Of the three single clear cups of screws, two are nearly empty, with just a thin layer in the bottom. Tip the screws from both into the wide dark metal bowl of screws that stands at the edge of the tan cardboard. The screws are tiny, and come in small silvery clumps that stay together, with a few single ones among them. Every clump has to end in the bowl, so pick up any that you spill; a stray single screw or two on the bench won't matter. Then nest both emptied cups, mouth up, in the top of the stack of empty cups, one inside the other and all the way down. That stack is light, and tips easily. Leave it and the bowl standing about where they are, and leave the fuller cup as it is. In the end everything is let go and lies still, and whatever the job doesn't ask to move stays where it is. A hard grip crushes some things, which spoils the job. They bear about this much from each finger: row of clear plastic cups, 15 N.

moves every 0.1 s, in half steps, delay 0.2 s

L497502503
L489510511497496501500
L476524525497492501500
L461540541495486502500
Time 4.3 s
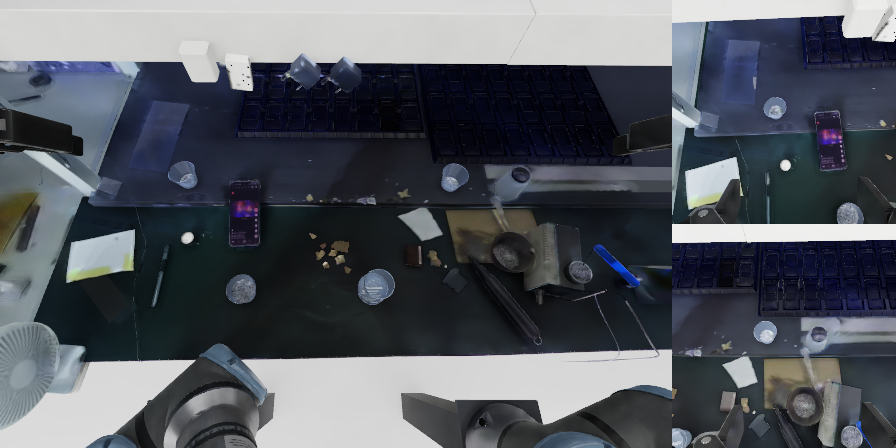C566 R592575310499589546600500502087 L414575309500588547600501498087

L446560559494480504500
L437578577492476505500
L431596591493470506500
L430614606493464508500
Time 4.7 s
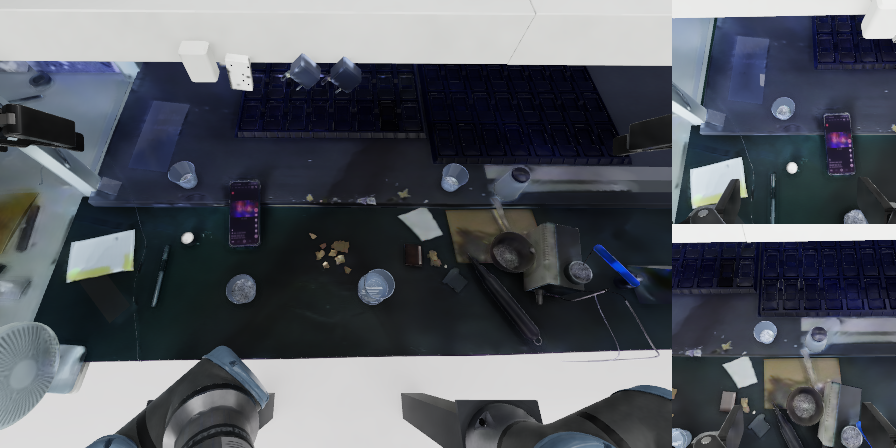C566 R592575310499589546600500502087 L408580314496589545600503504087

L434630616496460509500
L444644624498456510500
L456656627504452512500
L472664624508450514500
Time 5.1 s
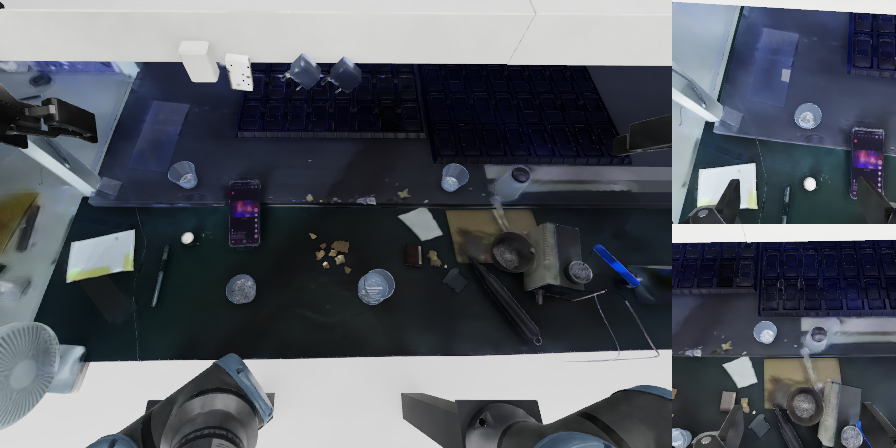C566 R592575310499589546600500502087 L400594327486590541598506519087

L489668618511448515500
L506670609516448515500
L521668596520450514500
L536664580525450514500
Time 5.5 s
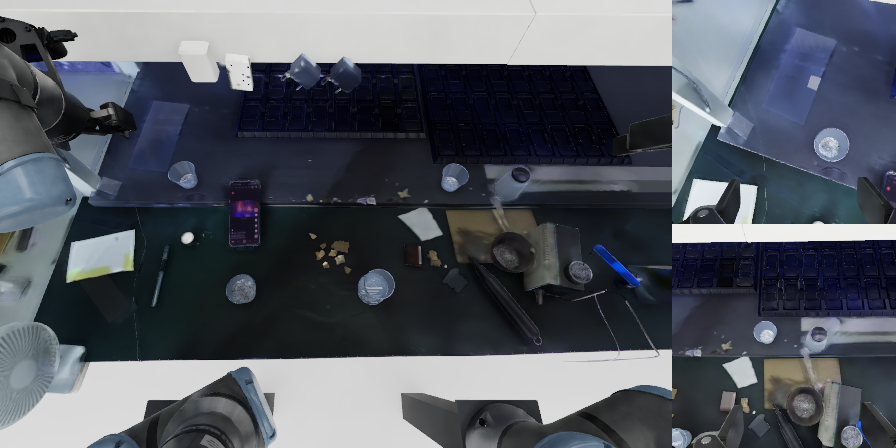C566 R592575310499589546600500502087 L396614342472588540591511539087

L546654565528452511500
L553644546531456509500
L557630530531458508500
L558614518531464508500
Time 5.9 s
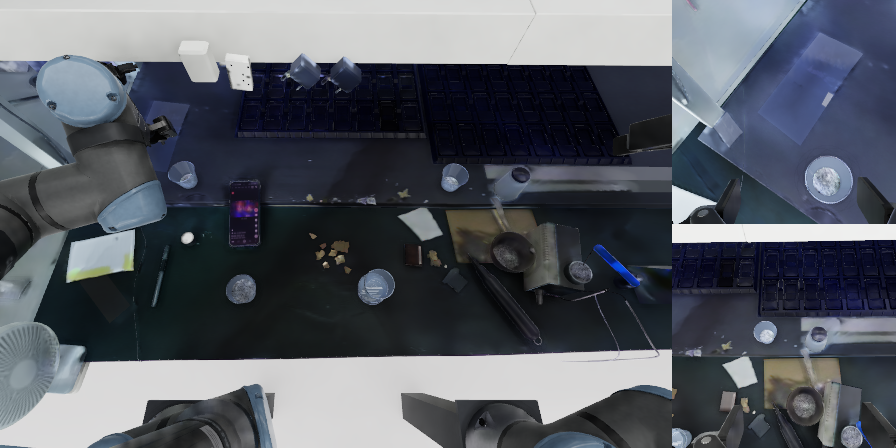C566 R592575310499589546600500502087 L400633352459582541580510558087

L555598508529468507500
L549582500526472505500
L540564496522478504500
L530546494516484502500
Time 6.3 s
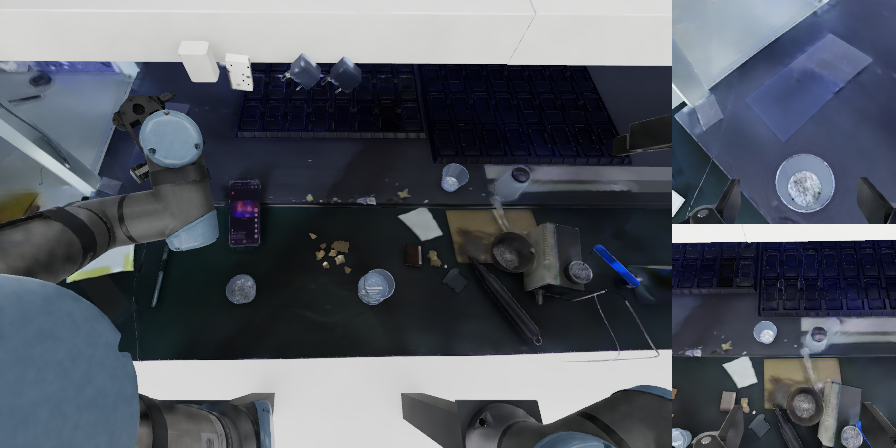C566 R592575310499589546600500502087 L407646354450575544570505571087

L519528494510490502500
L510516495506494500500
L505508498
L503506499
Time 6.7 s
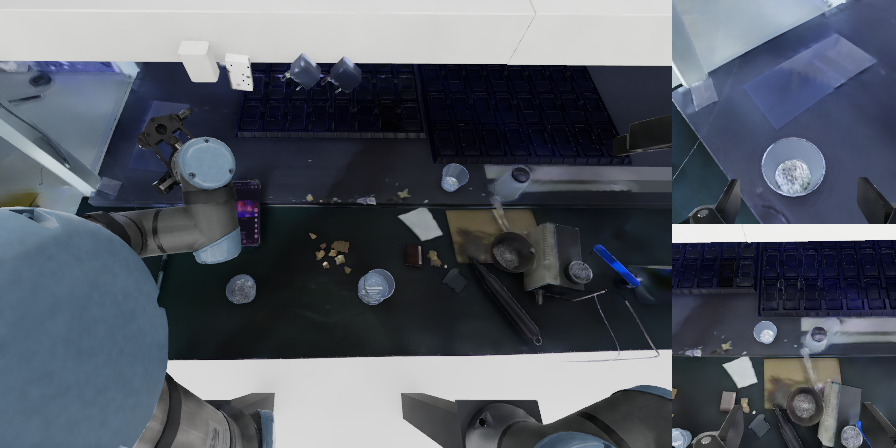C566 R592575310499589546600500502087 L410651354447571546566501575087

L503504499
hold
hold
hold
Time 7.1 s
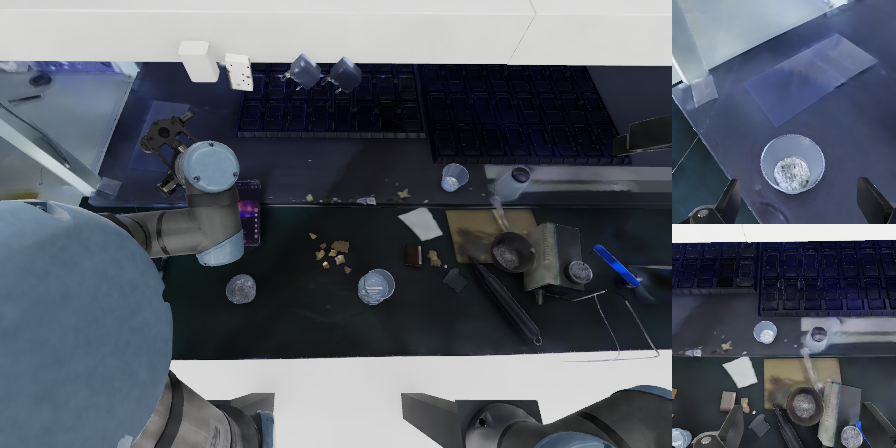C566 R592575310499589546600500502087 L410652354446571546565500576087

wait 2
L482520514
L451560539
L434580550
L442570544
L458550531
L474528518
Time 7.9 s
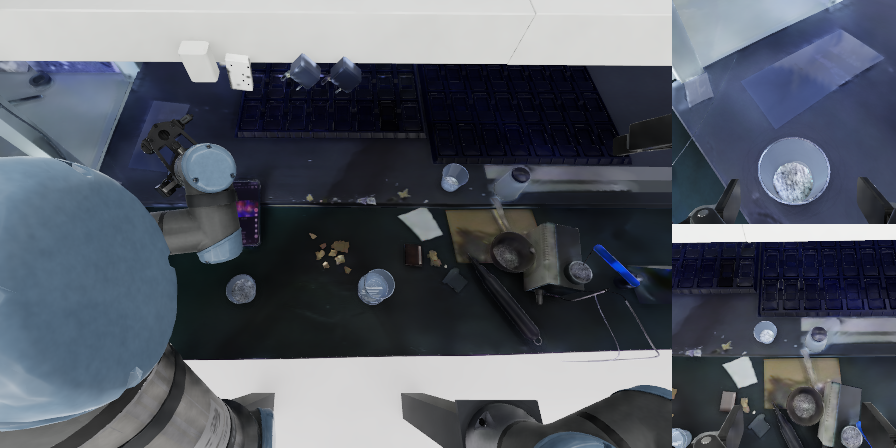C566 R592575310499589546600500502087 L405659358447571546565500576087

L486514510
L492506505
L497500503
hold
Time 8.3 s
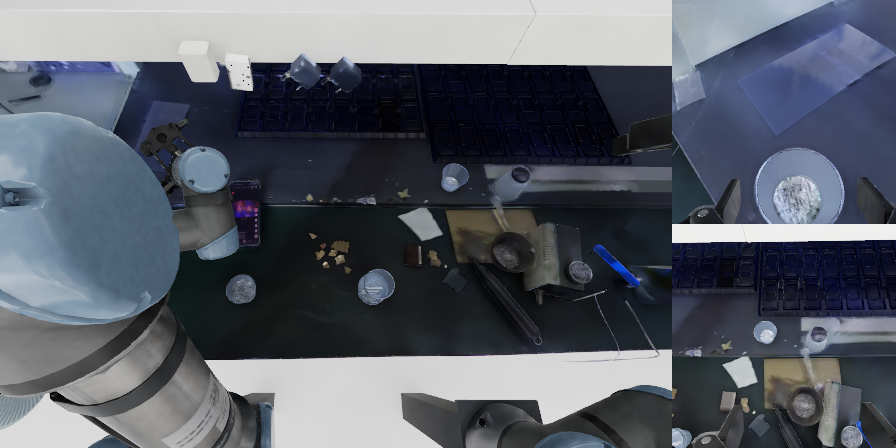C566 R592575310499589546600500502087 L402663360447571546565500576087

hold
hold
hold
hold
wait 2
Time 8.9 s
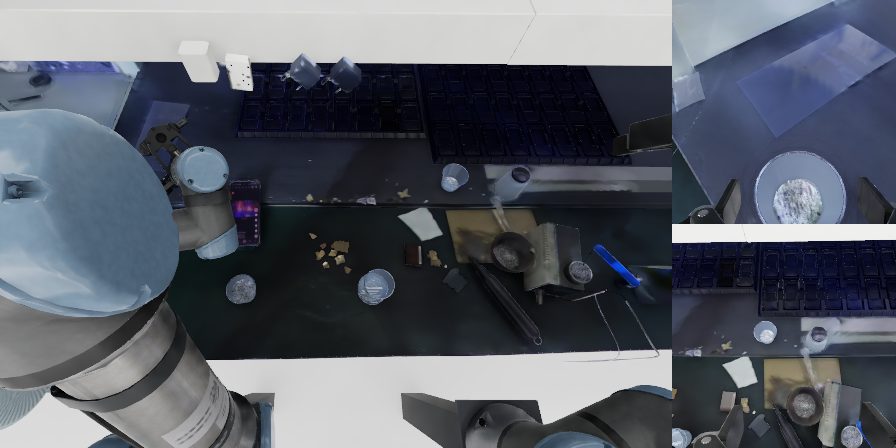C566 R592575310499589546600500502087 L402663360447571546565500576087

hold
hold
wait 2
L500502500500500500460
L500500500500500500460
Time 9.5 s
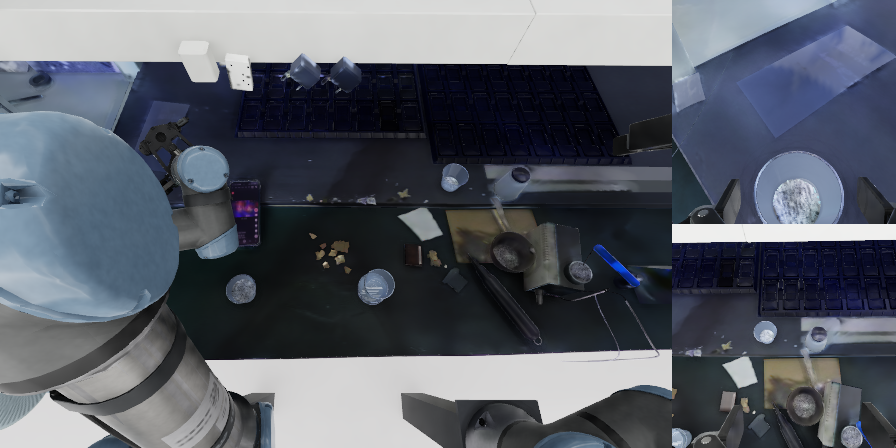C566 R592575310499589546600500502087 L402662360447571546565500576087

L499500502500500500460
hold
L499498502500500500460
L499498502500500500469
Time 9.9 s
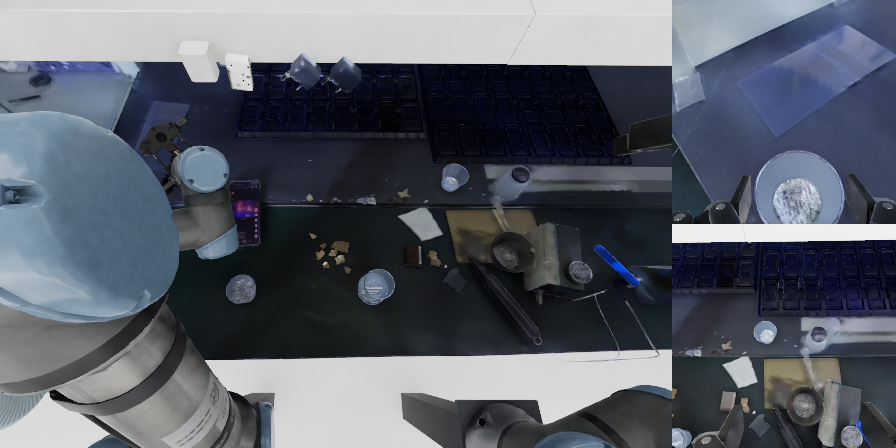C566 R592575310499589546600500502087 L402662360447571546565500576061

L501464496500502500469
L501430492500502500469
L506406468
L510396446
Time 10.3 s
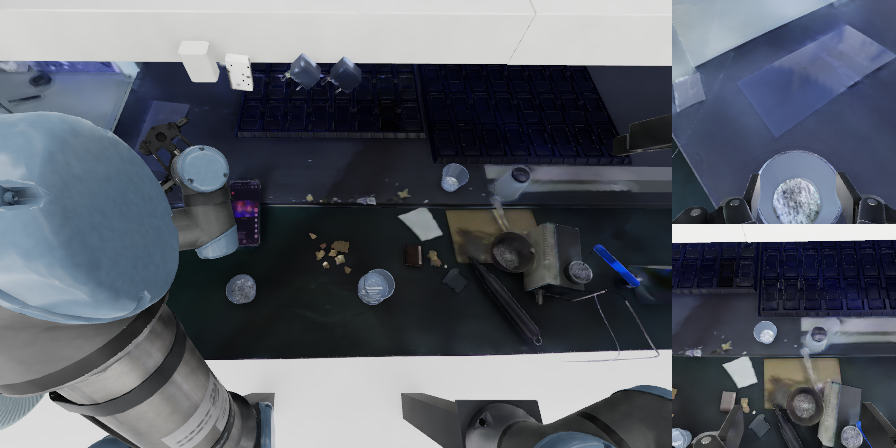C566 R592575310499589546600500502087 L403660360447571546565500576061

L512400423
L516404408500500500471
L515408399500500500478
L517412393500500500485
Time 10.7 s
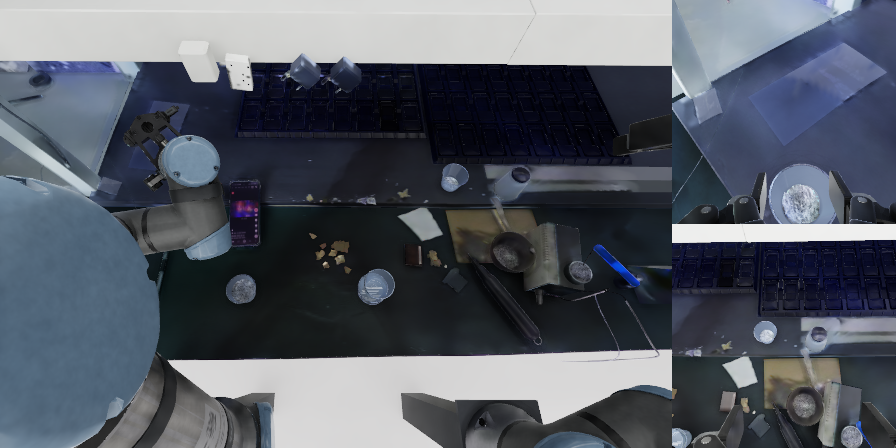C566 R592575310499589546600500502087 L404648353447571546566500575045

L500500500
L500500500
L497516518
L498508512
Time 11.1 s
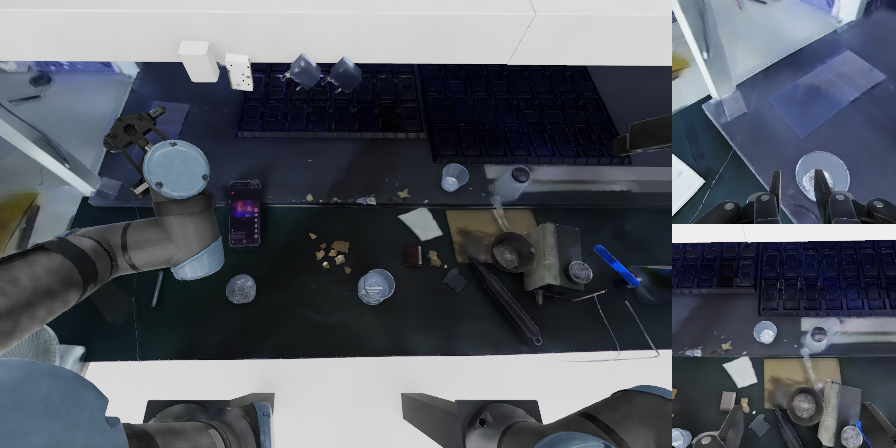C566 R592575310499589546600500502087 L405641346447571546566500575029

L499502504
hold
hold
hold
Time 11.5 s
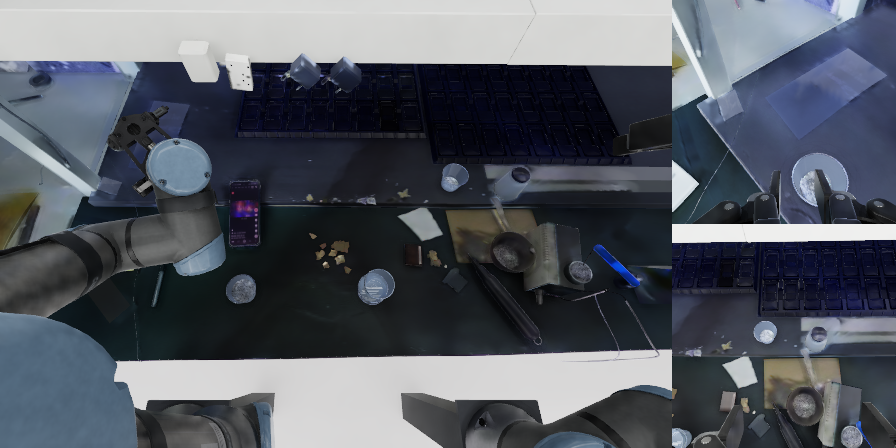C566 R592575310499589546600500502087 L405642347447571546566500575029

L505508504500500500540
L510516508500500500540
L515524512500500500540
L520528516500500500540
L521532517500500500540
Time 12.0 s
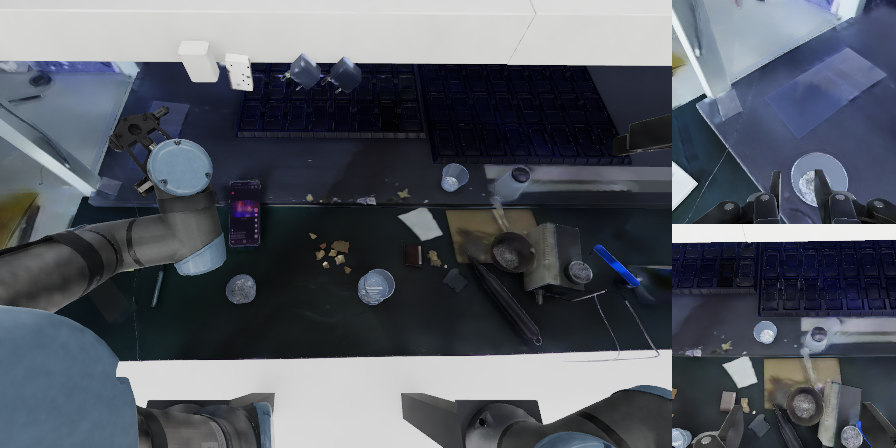C566 R592575310499589546600500502087 L405644348447571546566500575043

L521532517500500500529
L519534518500500500517
L516534519500500500518
L512536519500500500506
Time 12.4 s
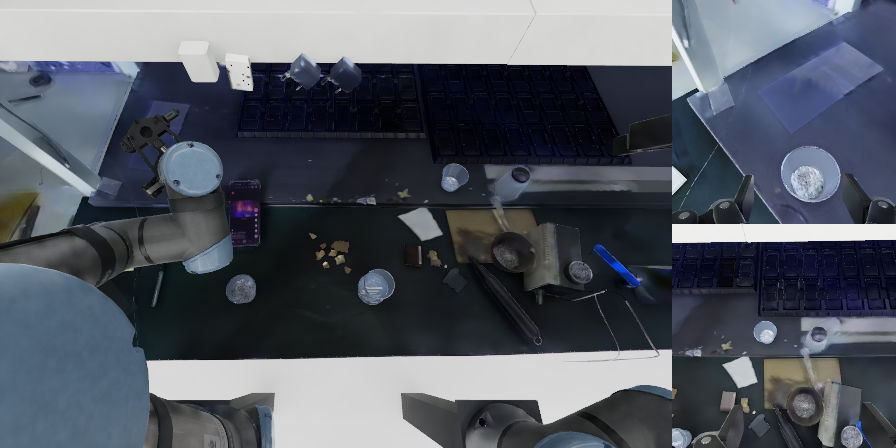C566 R592575310499589546600500502087 L408647350447571546566500575081

L507536520
L501536520
L497536520
L494528515
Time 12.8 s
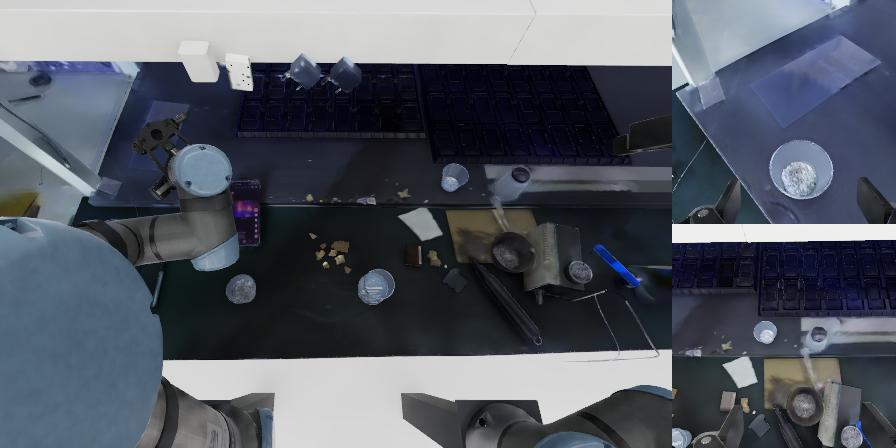C566 R592575310499589546600500502087 L409652352447571546566500575087

L492526516
L488522515
L488520515
L487520512
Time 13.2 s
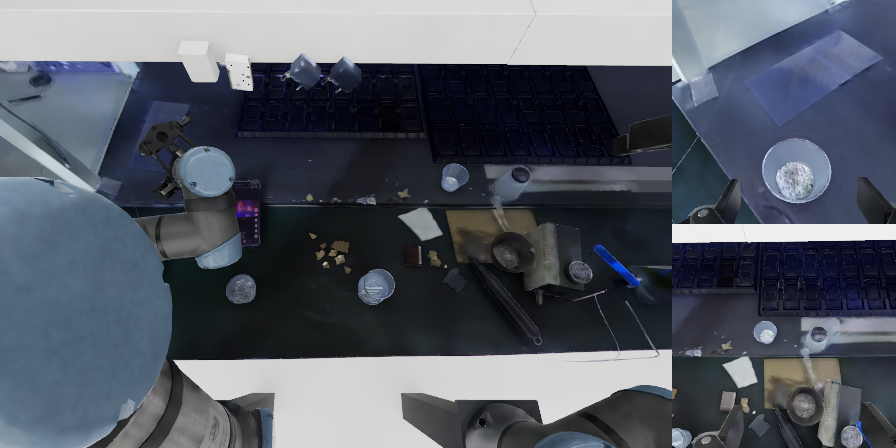C566 R592575310499589546600500502087 L408655354447571546566500575087

L487518512
L488518510
L488516510
L488514508
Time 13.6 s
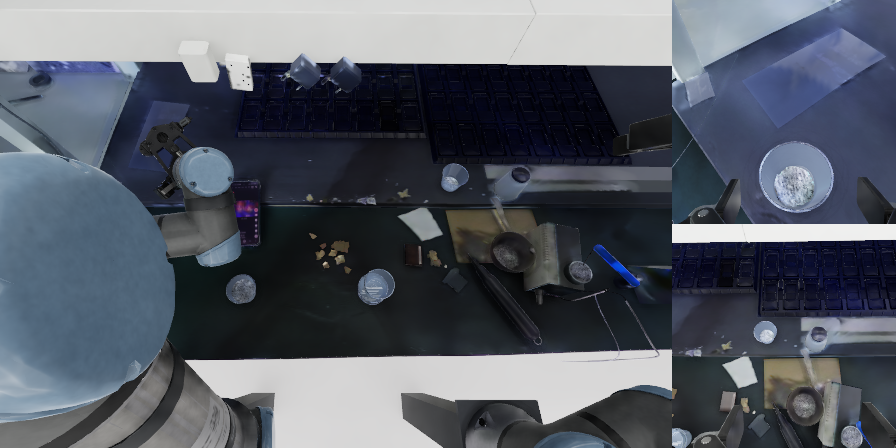C566 R592575310499589546600500502087 L407657356447571546566500575087

L490514509
L491512507
L491512507
L493510506
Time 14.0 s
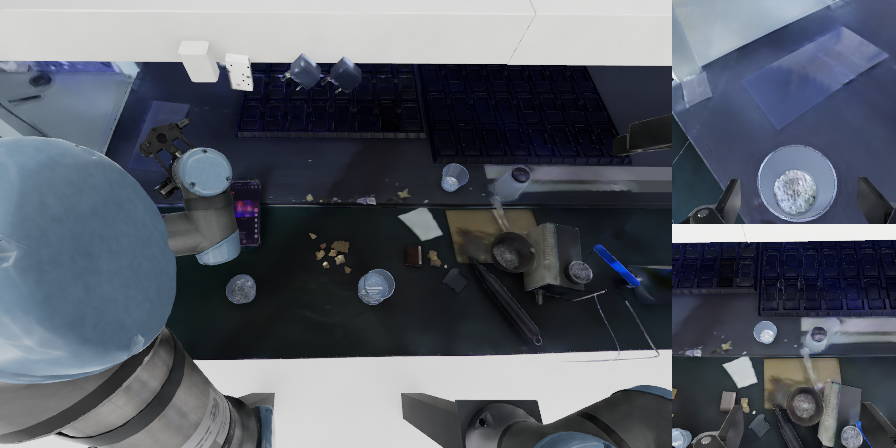C566 R592575310499589546600500502087 L405659357447571546566500575087

L493508506
L494508504
L494506504
L494506504
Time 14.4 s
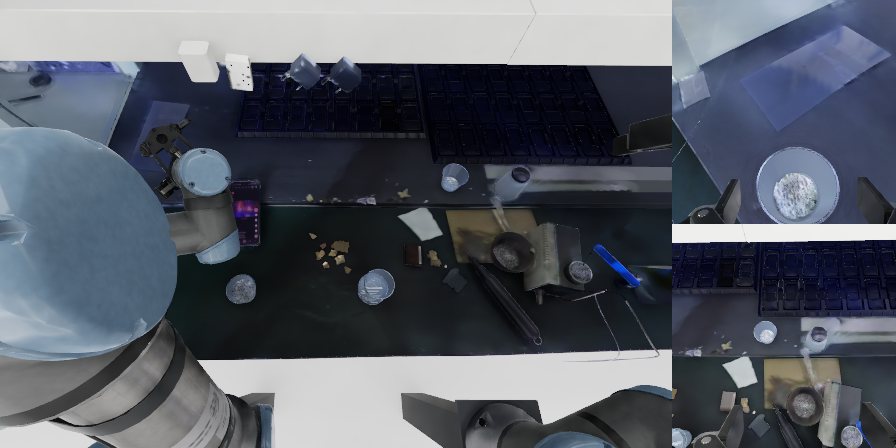C566 R592575310499589546600500502087 L404660357447571546566500575087

L494506504
L494506504
L496506505
L496506505
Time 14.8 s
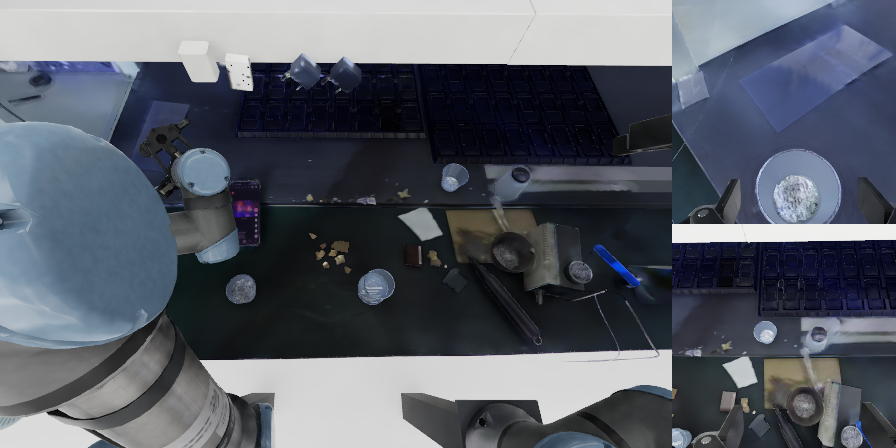C566 R592575310499589546600500502087 L404661358447571546566500575087

L496506505
L494506504
L494506504
L495506502
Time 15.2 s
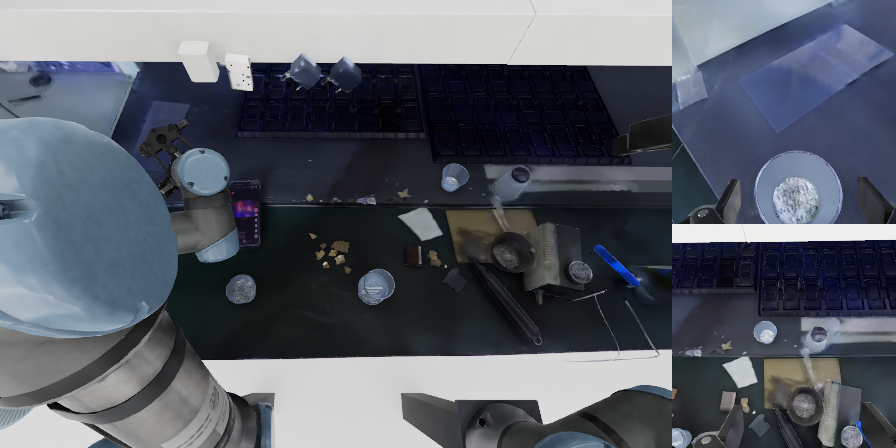C566 R592575310499589546600500502087 L403662358447571546566500575087

L497506503
L497504501
hold
hold
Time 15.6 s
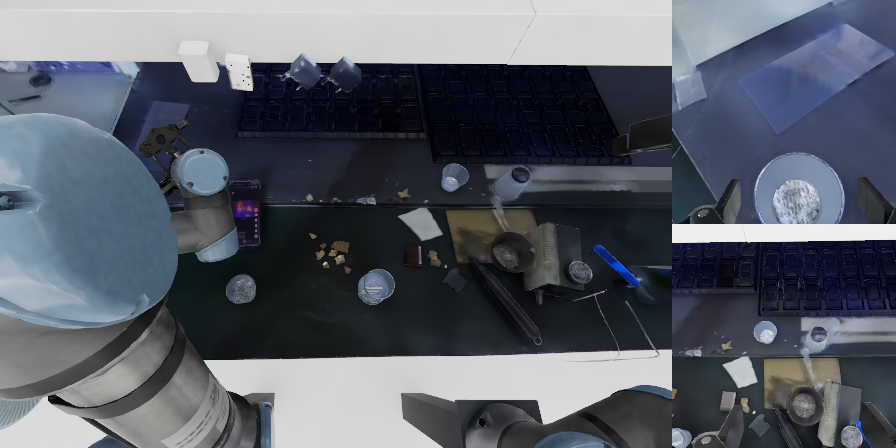C566 R592575310499589546600500502087 L403662359447571546566500575087

hold
hold
L500500500500498500460
L500500500500498500460
L500500500500498500460
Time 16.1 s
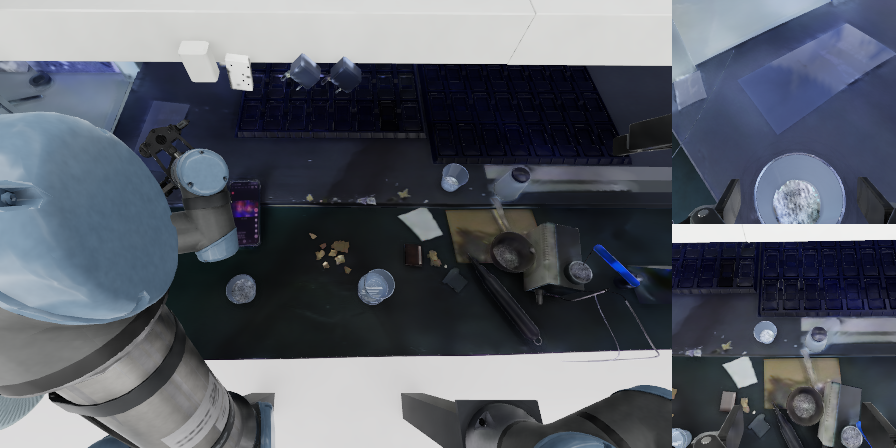C566 R592575310499589546600500502087 L403663359447571546566500575087

hold
L502502501500500500460
L502502501500500500469
L502502501500502500469
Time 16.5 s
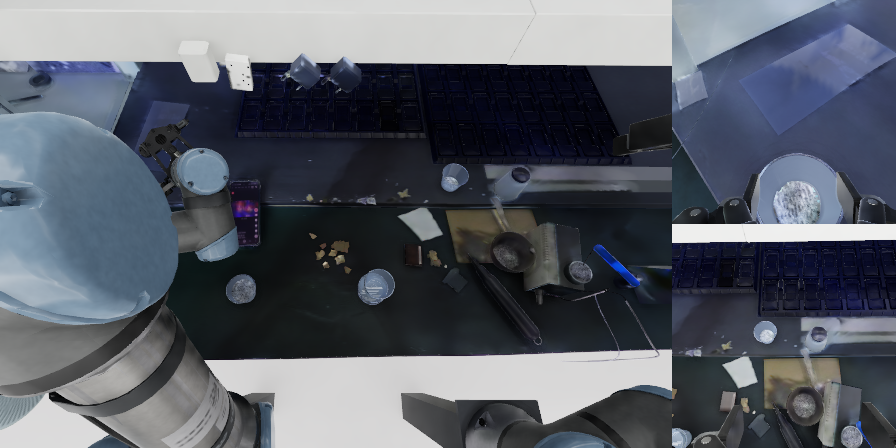C566 R592575310499589546600500502087 L402662359446571546565500576061

L502500501500502500469
hold
hold
hold
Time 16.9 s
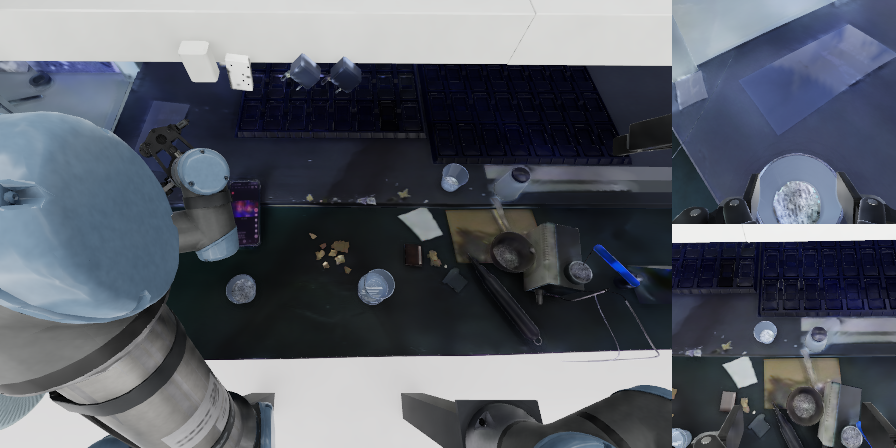C566 R592575310499589546600500502087 L403662359446571546565500576061

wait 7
L499466491
L497434484
L502410462
L505398442
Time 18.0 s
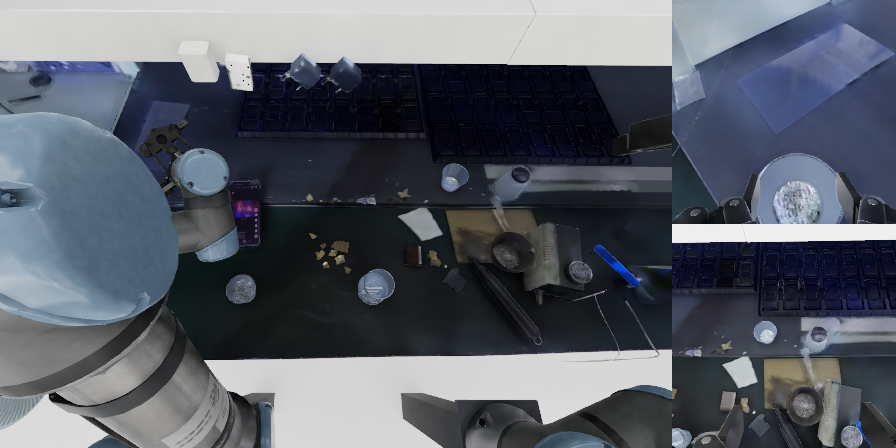C566 R592575310499589546600500502087 L403661358447571546566500575061

L510398423
L511402408
L514406401
L514410396
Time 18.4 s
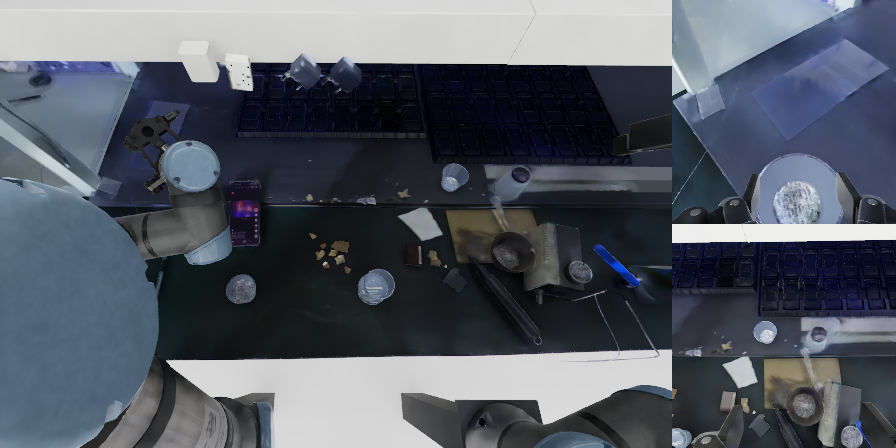C566 R592575310499589546600500502087 L404650353447571546566500575061

L512432419
L507454443
L504474467
L500488483
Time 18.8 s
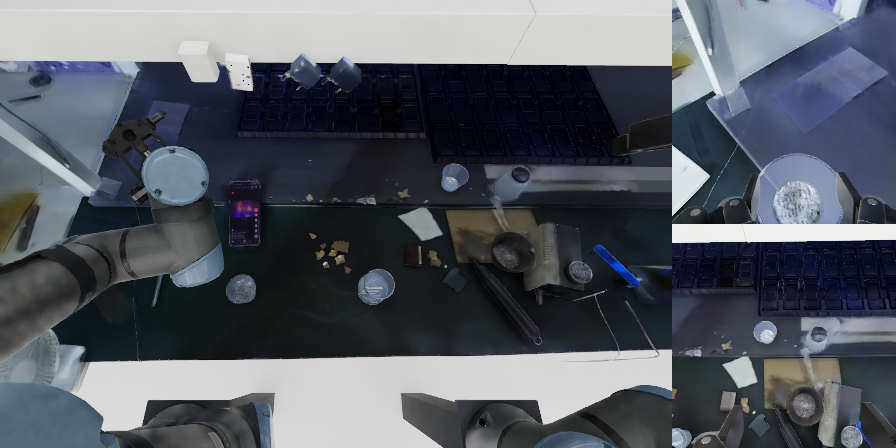C566 R592575310499589546600500502087 L406639340447571547566500575061

L498494493
L499496497
hold
hold
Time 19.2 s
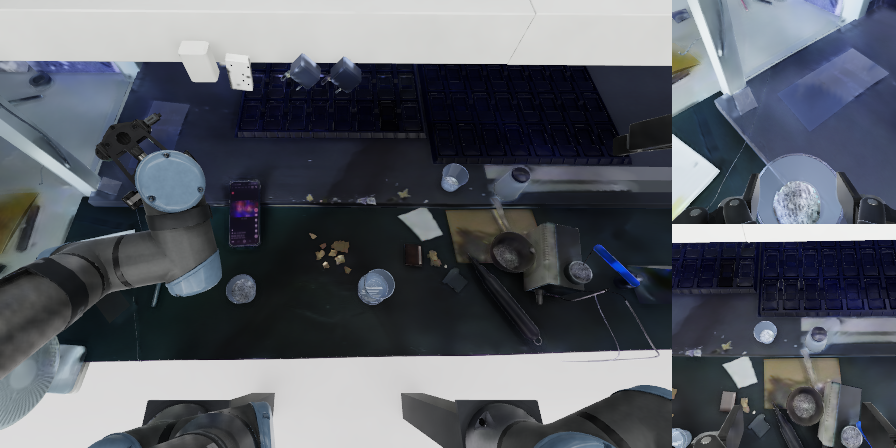C566 R592575310499589546600500502087 L406638338447571546566500575061

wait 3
L510500508503500499490
L541500528507502494490
L590500556513508488490
L655500587519516479490
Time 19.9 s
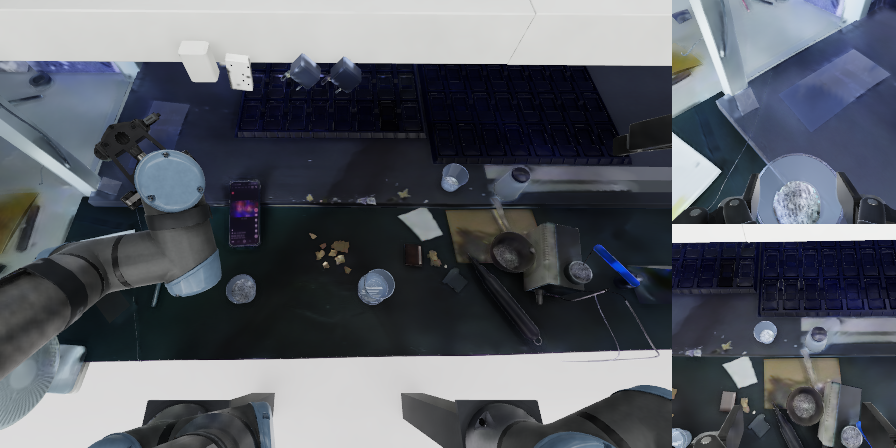C566 R592575310499589546600500502087 L406637339447571547566500575061

L728500610525522469490
L696500592521520474490
L755502595522524465490
L695502566516518474490
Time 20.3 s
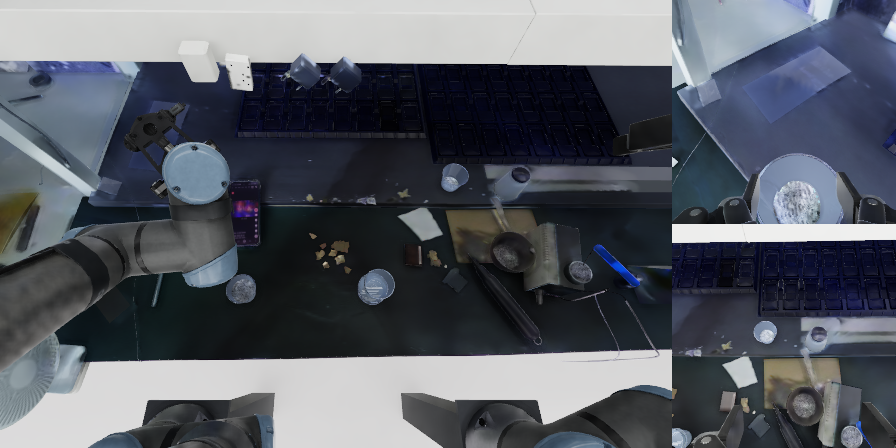C566 R592575310499589546600500502087 L425637349457571555570487571061

L766506565518524464490
L708506545513518471490
L790508537513524460490
L729508523509520469490
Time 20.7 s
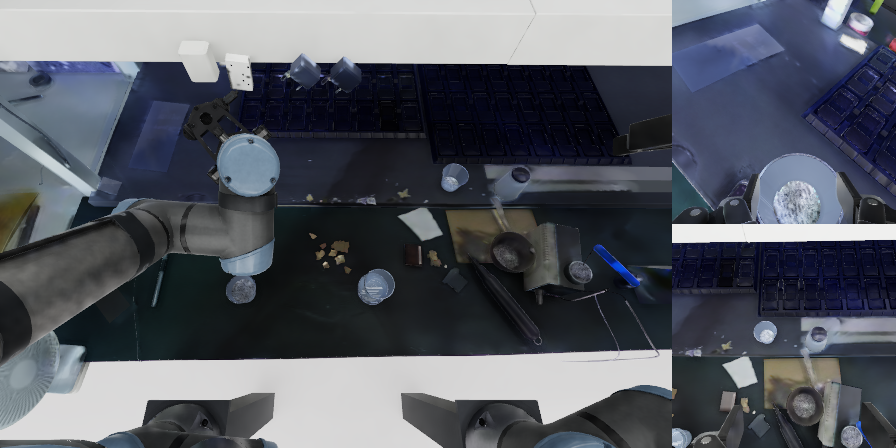C566 R592575310499589546600500502087 L453638358471571564573473563061

L812512505509526459490
L745510497506520468490
L827516468504526456490
L752512467502520467490
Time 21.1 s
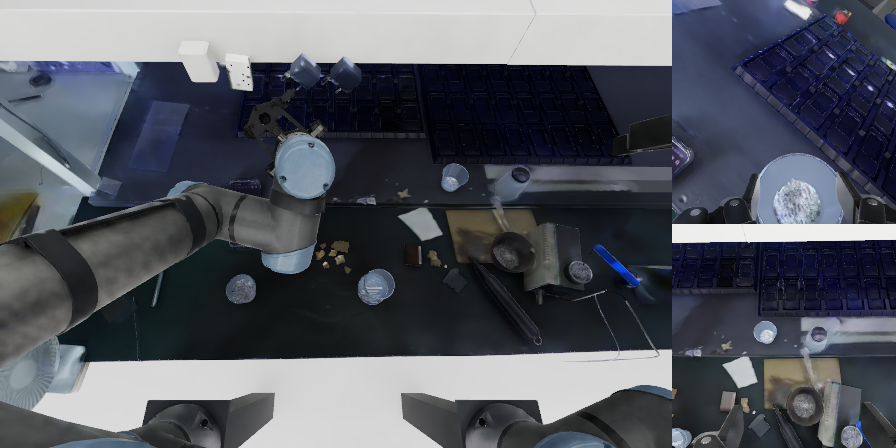C566 R592575310499589546600500502087 L485639361488571569573460555061

L826518429500526455490
L751516437498520465490
L814522395495526457490
L739518411495520468490
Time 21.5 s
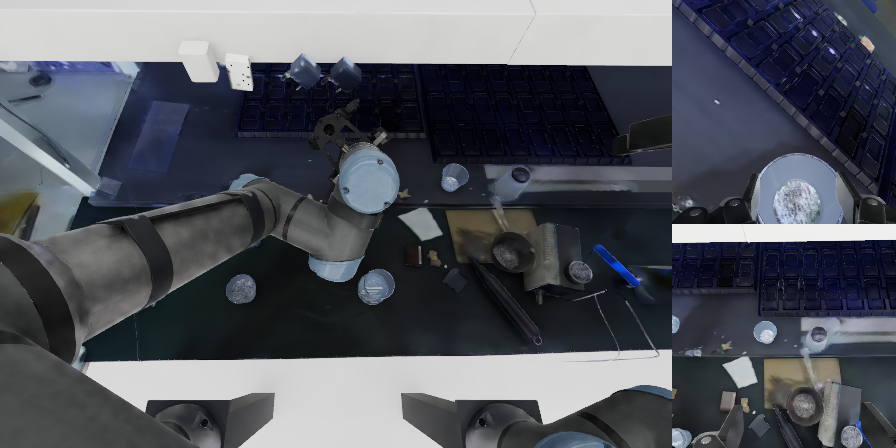C566 R592575310499589546600500502087 L519640356506571570570447548061

L790522366491524462490
L721518391492520471490
L758522350488522465490
L693518381490518475490
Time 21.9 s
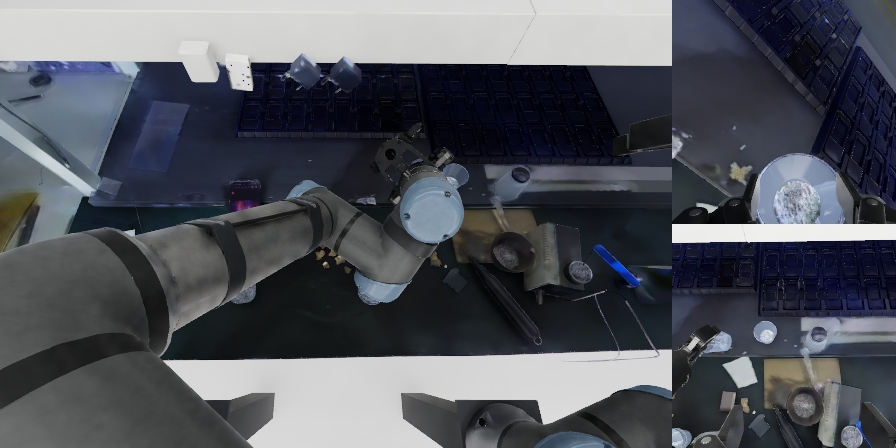C566 R592575310499589546600500502087 L552642344523571567566438543061

L718522348485520471490
L717522328484520470490
L671518360487516478490
L656518360487516478490
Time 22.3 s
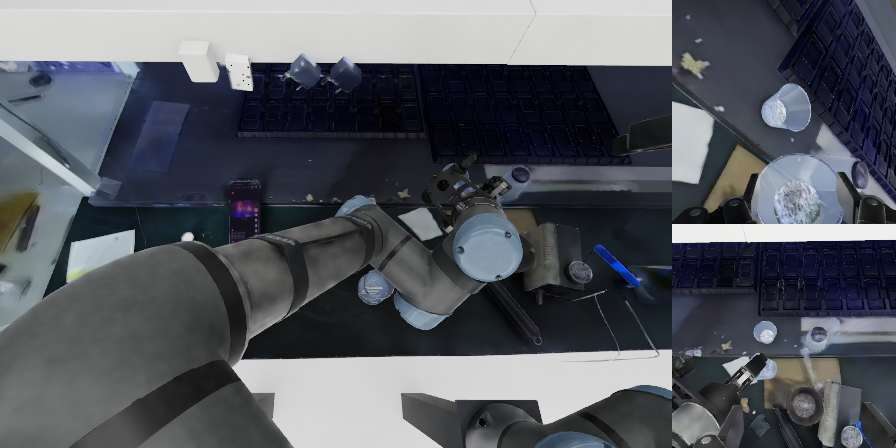C566 R592575310499589546600500502087 L578645328536570561561433541061

L617514390490512486490
L579510421493508489490
L549508450496506494490
L527504474
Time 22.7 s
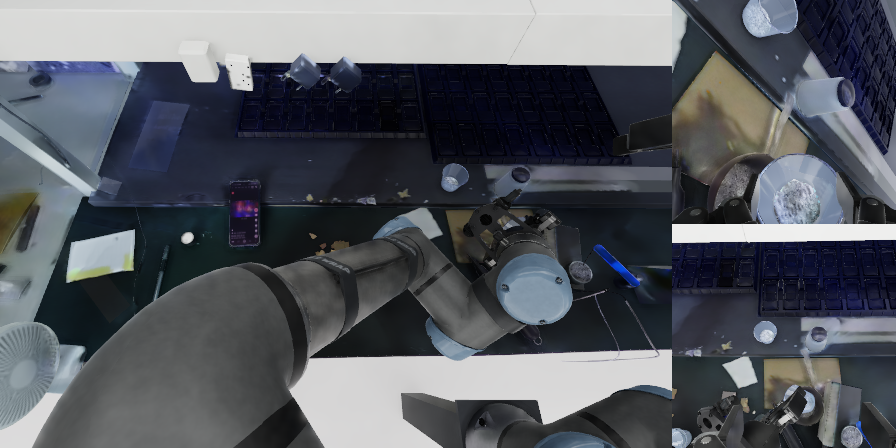C566 R592575310499589546600500502087 L595646312546570555558430541061

L514504486
L507502492
L504502495
L503502497
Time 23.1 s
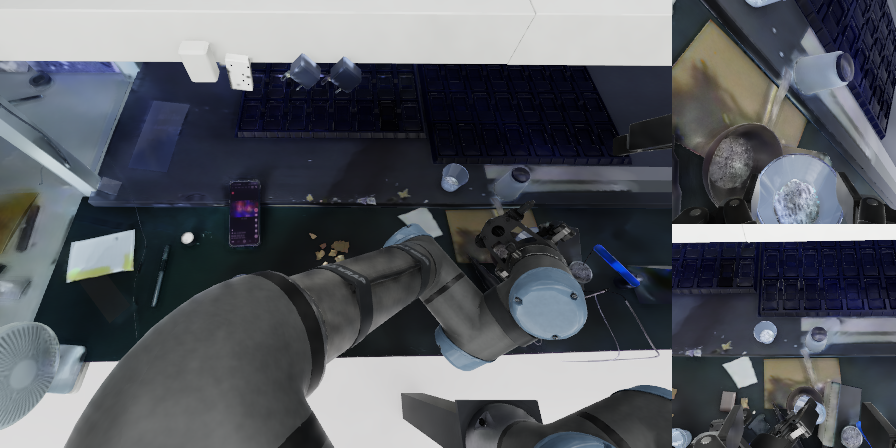C566 R592575310499589546600500502087 L598647309547570554558429541061

hold
hold
hold
hold
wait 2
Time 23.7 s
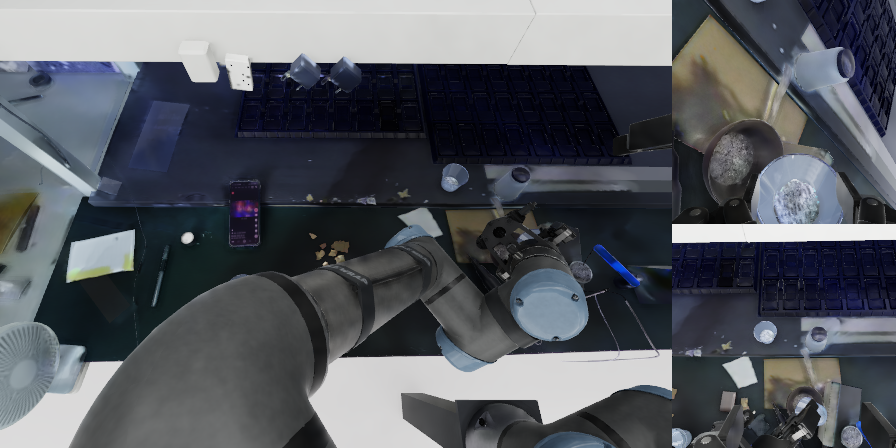C566 R592575310499589546600500502087 L599647309548570554558429541061

hold
hold
hold
hold
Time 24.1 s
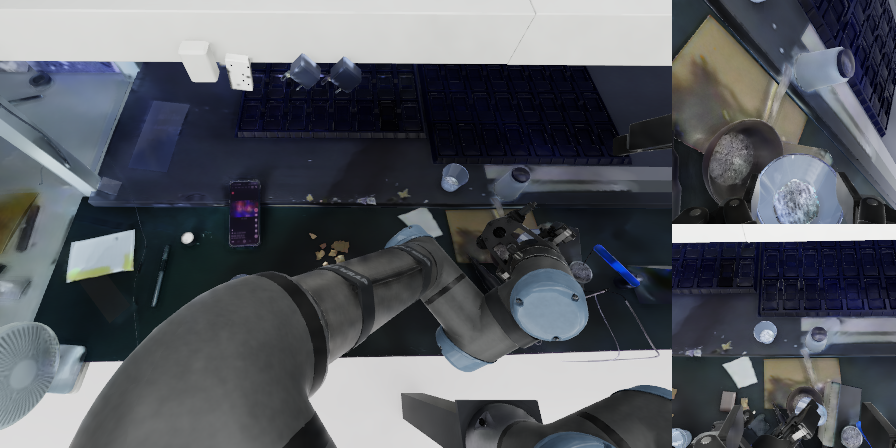C566 R592575310499589546600500502087 L599647309548570554558429541061

hold
L502504501489498489490
L507508503478496479490
L510510502466496470490
L513514501458496465490
L515514501451498464490
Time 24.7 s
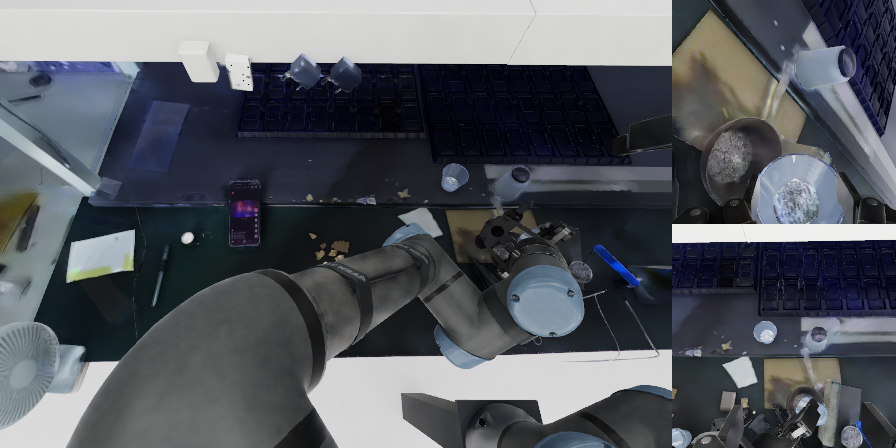C566 R592575310499589546600500502087 L599648309551570551554429545061

L515514499450500464490
L515516499447502465490
L513516499447502465490
L511514498446504467490
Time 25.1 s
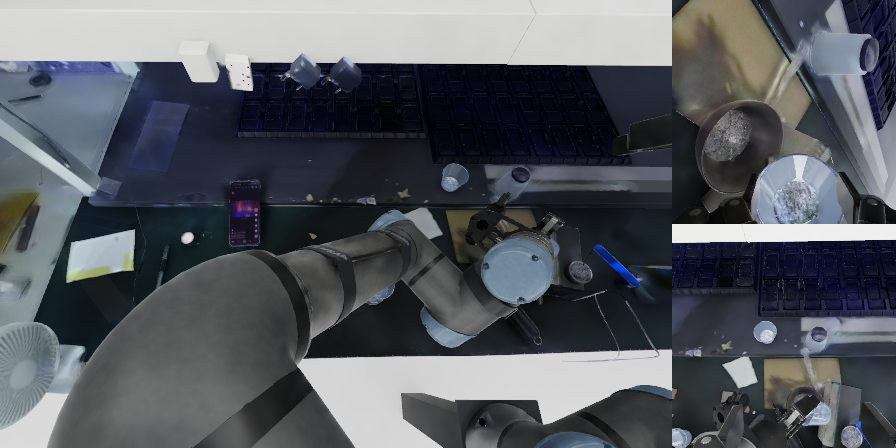C566 R592575310499589546600500502087 L601649309561570537543431559061

L511514498446506469490
L509512499446508469490
L507510498445512470490
L507506498445514470490
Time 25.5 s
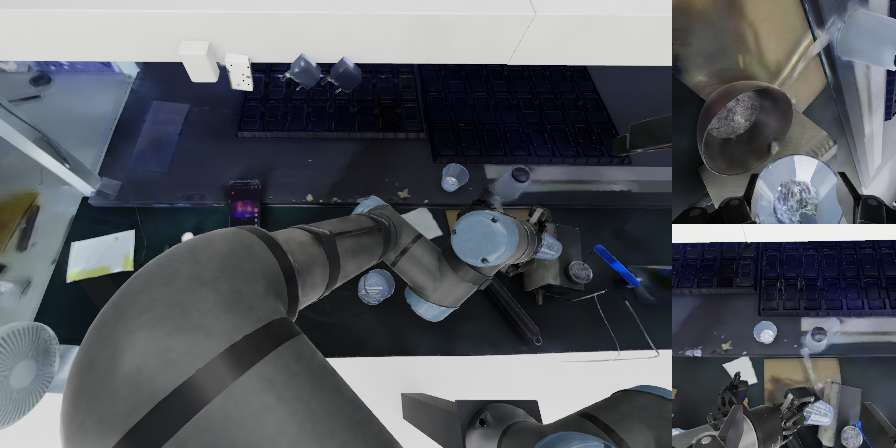C566 R592575310499589546600500502087 L603651309571567520535441573061

L505504498444514472490
L503502497444516472490
L501502496445518475490
L499502497445520475490
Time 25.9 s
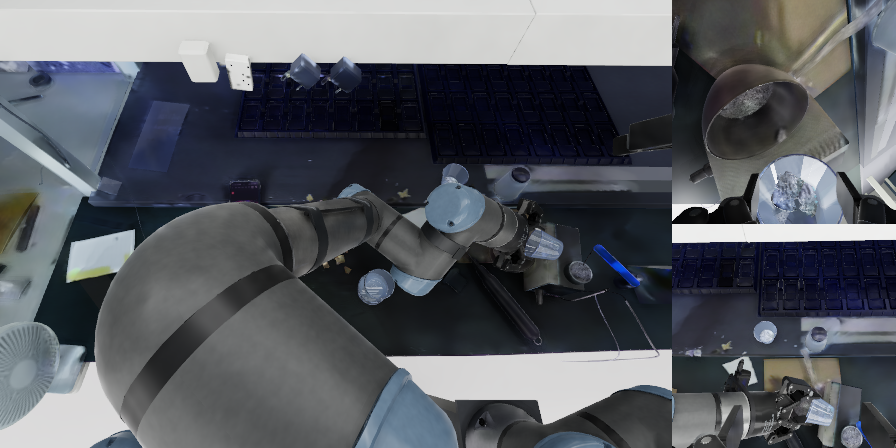C566 R592575310499589546600500502087 L604652309580560501533455583061

L499500497445522475490
L497500497445522475490
L497498497446524478490
L497498497446526478490
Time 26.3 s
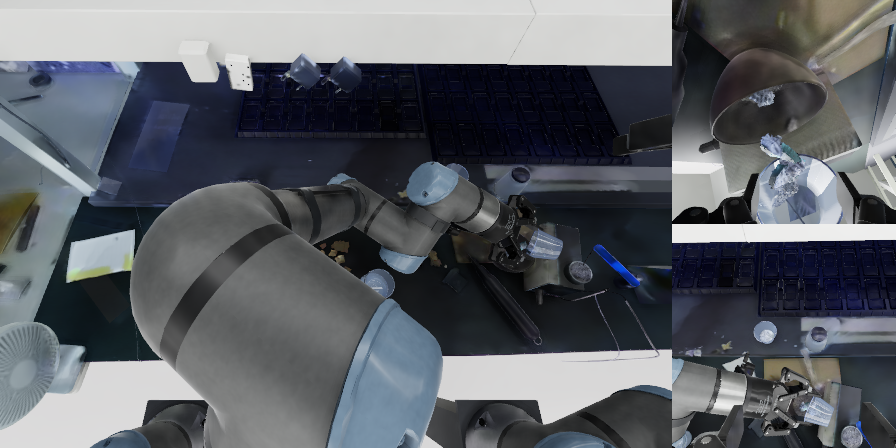C566 R592575310499589546600500502087 L604652308585550481537471588061

L497498497446528478490
L498498499460520483490
L498498499473514487490
L499498502483508494490
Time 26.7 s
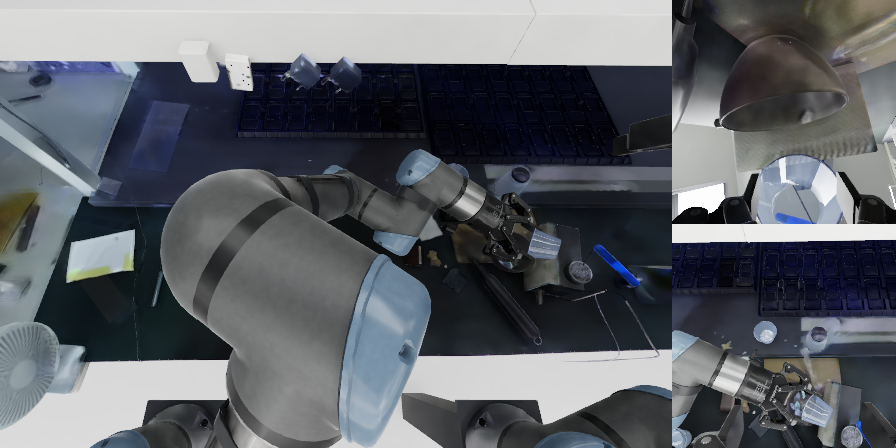C566 R592575310499589546600500502087 L604652308586536462545486588061

L499500502493504497490
L496494500507494505490
L494488500520486510490
L490480498532478517490
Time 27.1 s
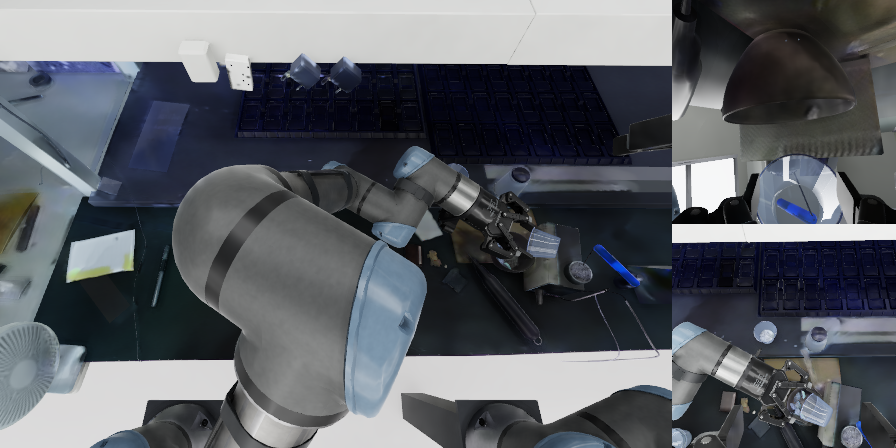C566 R592575310499589546600500502087 L604651308585531458547490588061

L489472496540474519490
L487470495545472522490
L487468495547472522490
L484468496549472523490
